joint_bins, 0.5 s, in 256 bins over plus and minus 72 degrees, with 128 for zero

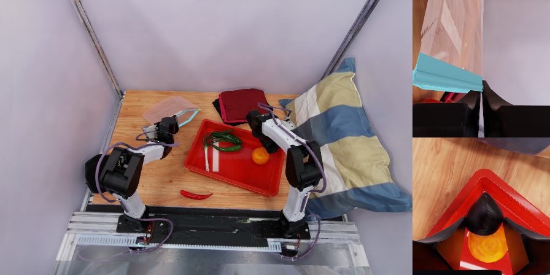R joints 20 110 84 -66 45 89, 362 -274 99, 23 -67 -71, -93 -36 4, 57. L joints -17 97 48 24 -27 -111, 474 206 145, 90 19 -38, 34 23 91, 2. Camera -166 32 995, 53 1 -85, 3 -100 1

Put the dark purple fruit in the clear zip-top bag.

128 129 128 128 128 128 49 128 121 128 119 134 129 0
